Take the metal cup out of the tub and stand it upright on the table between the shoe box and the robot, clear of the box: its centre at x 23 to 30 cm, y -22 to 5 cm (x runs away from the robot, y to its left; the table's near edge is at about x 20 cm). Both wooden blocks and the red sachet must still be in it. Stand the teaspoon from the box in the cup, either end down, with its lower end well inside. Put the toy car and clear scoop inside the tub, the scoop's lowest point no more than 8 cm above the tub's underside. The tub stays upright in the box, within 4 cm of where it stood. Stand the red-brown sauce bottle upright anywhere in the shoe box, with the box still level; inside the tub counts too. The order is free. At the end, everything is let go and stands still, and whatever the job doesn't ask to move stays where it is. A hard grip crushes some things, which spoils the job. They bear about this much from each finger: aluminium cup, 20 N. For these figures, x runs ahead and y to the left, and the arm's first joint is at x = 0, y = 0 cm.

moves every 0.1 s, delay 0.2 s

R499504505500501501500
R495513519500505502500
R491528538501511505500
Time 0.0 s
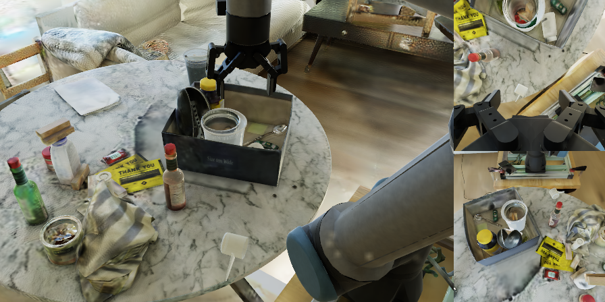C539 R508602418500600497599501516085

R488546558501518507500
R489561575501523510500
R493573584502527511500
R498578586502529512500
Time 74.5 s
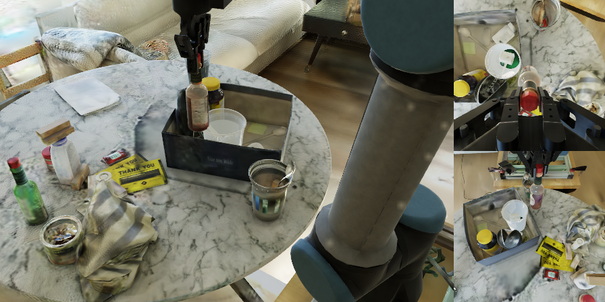C539 R483598442500600500469500405023

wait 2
R505501512500502500490
R520503543500510500490
R543506581500519500490
R568509613499528500490
R561508597499524500490
R572510599499525500490
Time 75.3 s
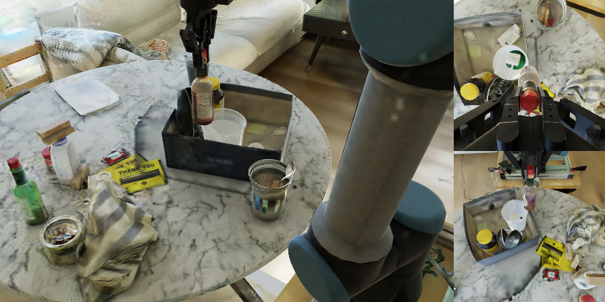C539 R491598458500600500457501410023

R564509579500521500490
R548507557500515500490
R532505536500510500490
R517504520500505500490
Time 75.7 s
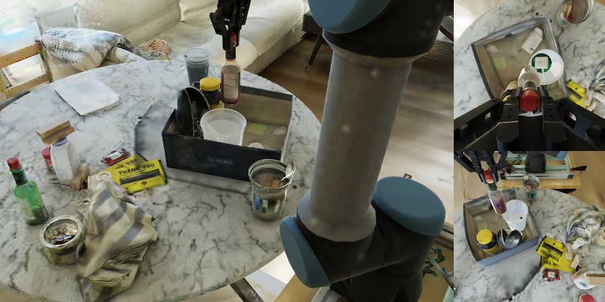C539 R505600477500600500442500418023

R508503510
R504503505
R501502502
R500502501
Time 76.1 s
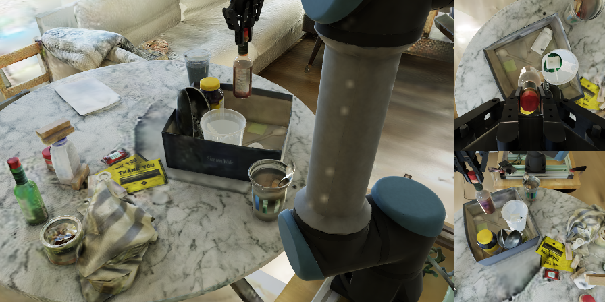C539 R509600482500600501439501421022

hold
hold
R500512502
R501540506
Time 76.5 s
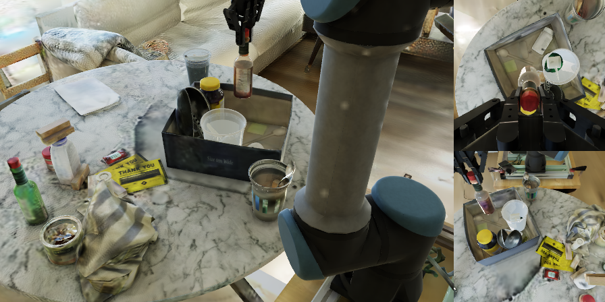C539 R509601482500600500439500421022

R504576508
R507607506
R509619500
R510606495
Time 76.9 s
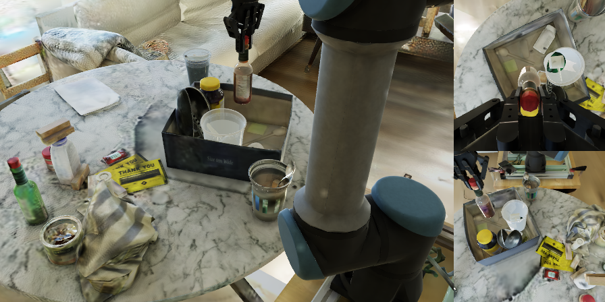C539 R510615484500600501439501421022

R508576493
R505547493
R503526495
R502513496
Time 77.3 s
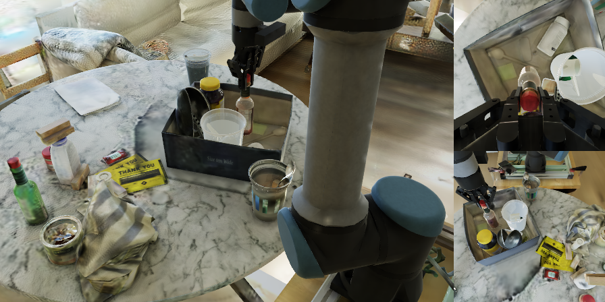C539 R512636484500600501439501421022

R501507497
R501504497
R500502498
R500501498
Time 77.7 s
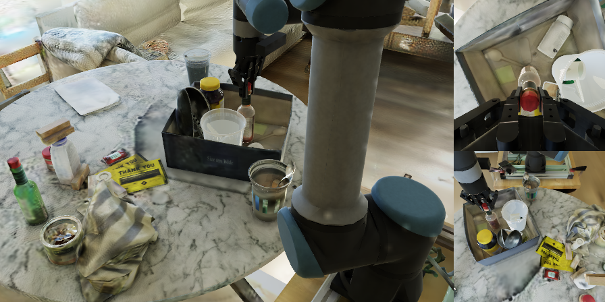C539 R512638483500600501439501421022

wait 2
R500502500
R500504500
R500505501
R500506501
R500505501
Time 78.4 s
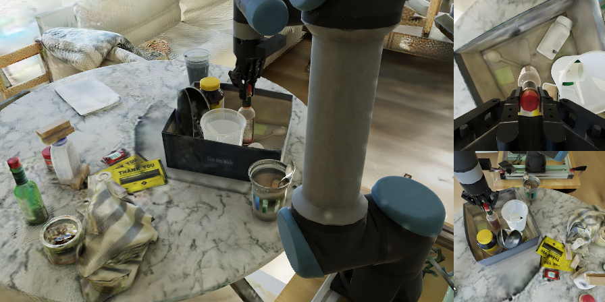C539 R512639483500600500439500421022

R500503501
R500502501500500500528
R500501501500500501528
R500500500500500501528
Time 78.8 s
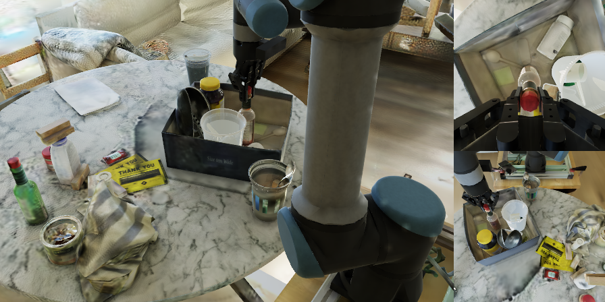C539 R512640483500600500439500421022

R500500500500500500528
R500500500500500500522
R500500500500500500508
hold
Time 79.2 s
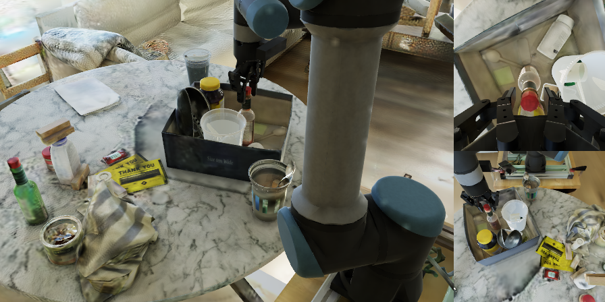C539 R512640483500600500439500421050

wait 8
R500494500
R500488500
R500482500
R499477500
R499474501
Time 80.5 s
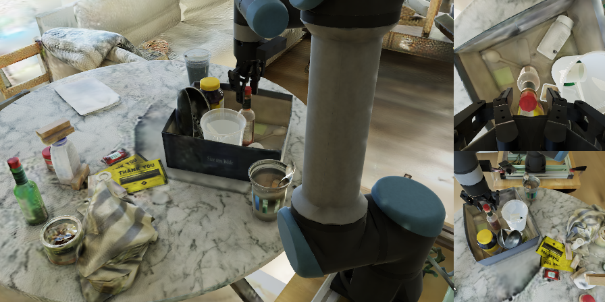C539 R512639483500600500439500421050

R499472501
R499472501
R499471501
R499476501
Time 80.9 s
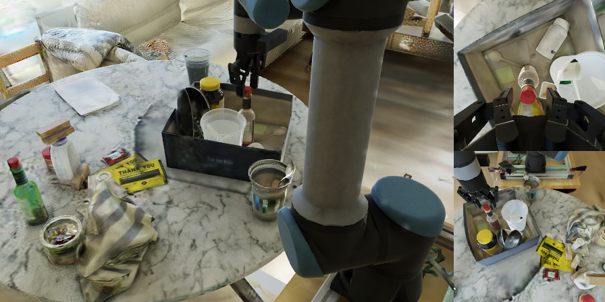C539 R512633483500600500439500421050

R499482501
R499488501
R499492501
R499494501
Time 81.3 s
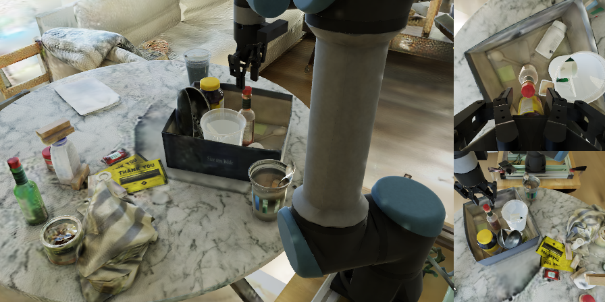C539 R512629483500600500439500421050

R500496501
R500497500
hold
hold
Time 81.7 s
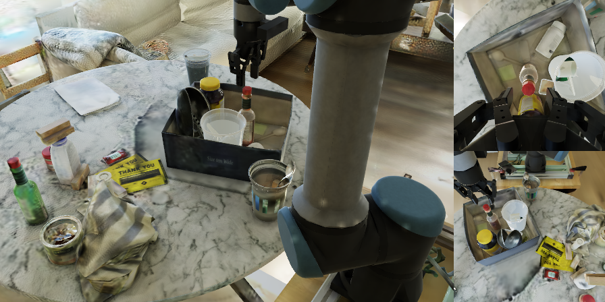C539 R512628483500600500439500421050

hold
hold
hold
hold
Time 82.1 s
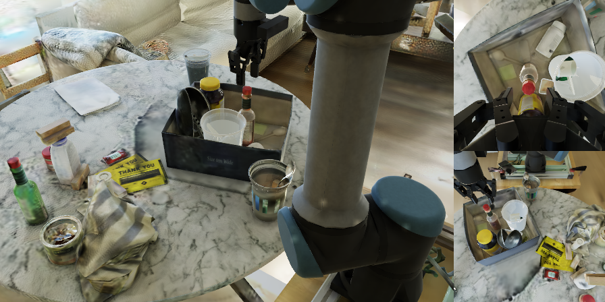C539 R512627483500600500439500421050

hold
hold
hold
hold
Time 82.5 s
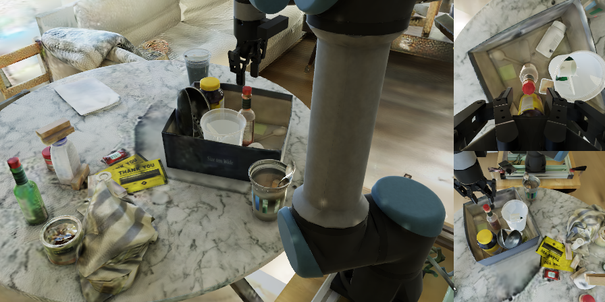C539 R512627483500600500439500421050

hold
hold
hold
hold
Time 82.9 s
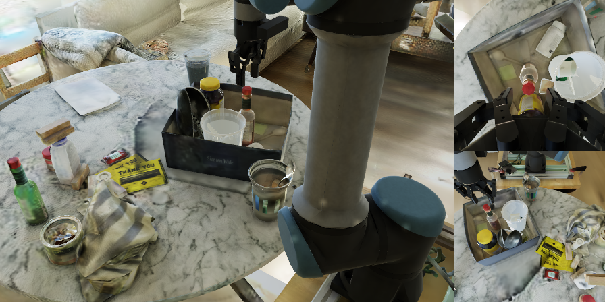C539 R512628483500600500439500421050

hold
hold
hold
hold
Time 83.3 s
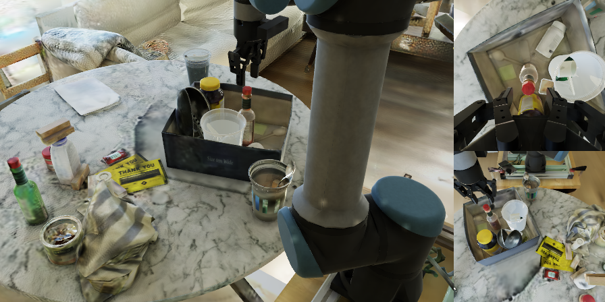C539 R512628483500600500439500421050

done
